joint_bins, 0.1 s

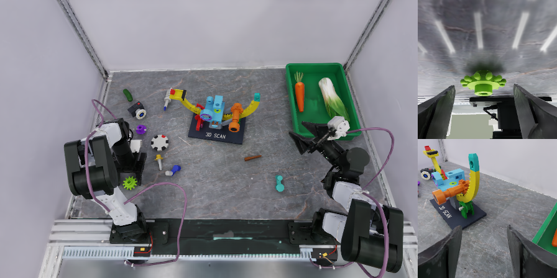R joints -14 65 11 68 -53 12, 295 -235 202, 76 64 14, 65 -76 0, 55. L joints 13 99 55 -60 -4 13, 179 361 25, -26 0 -97, -1 -100 0, 73. Camera -149 24 948, 48 4 -88, 1 -100 -4

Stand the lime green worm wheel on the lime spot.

128 128 128 128 128 128 172 128 128 128 128 128 128 229
